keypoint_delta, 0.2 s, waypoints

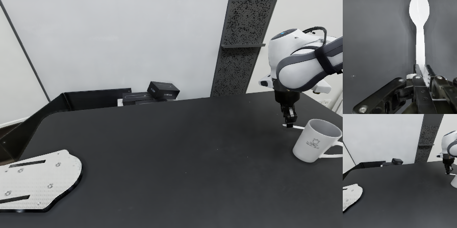R 472 425 499, 40 91 -14, -27 -2 -96, 11. Camera 463, 1 61 79, 100 -2 0

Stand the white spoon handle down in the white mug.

R530426482443517494452515514
